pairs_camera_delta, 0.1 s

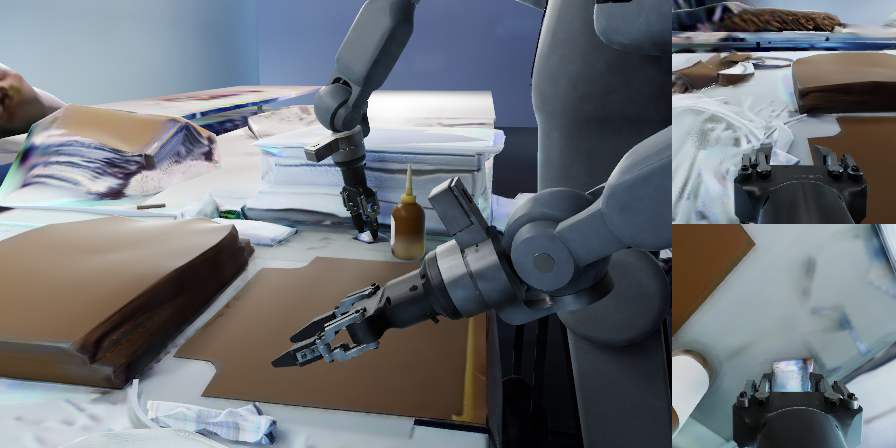R 72 25 1436, 24 89 39, -55 -21 81, 47. L -49 133 689, -85 40 34, 26 -25 93, 59. Camera 398, -1 -97 -25

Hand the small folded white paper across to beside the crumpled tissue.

R: rotation rx=+0.0 ry=-0.1 rz=-0.1 grip=-8 | L: position x=+0 y=-1 z=+2 rotation rx=+0.0 ry=+0.1 rz=+0.1 grip=+1
